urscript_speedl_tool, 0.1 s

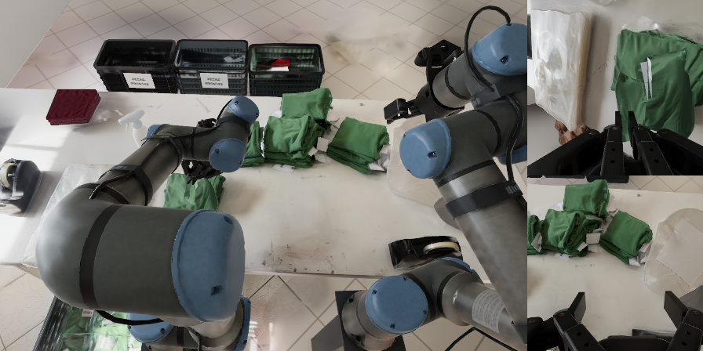R 347 539 529, -2 90 43, 100 -1 5, 88. L -207 790 519, -55 83 -11, 81 56 16, 9. Camera 953, 1 83 56, 100 -1 0

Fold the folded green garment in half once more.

speedl(in_tool([0.000, 0.000, 0.000, 0.00, 0.00, 0.00]), a=5) # right
rq_move(0) # right
speedl(in_tool([0.001, 0.153, 0.023, 0.54, -0.01, 0.00]), a=5) # left
rq_move(254) # left
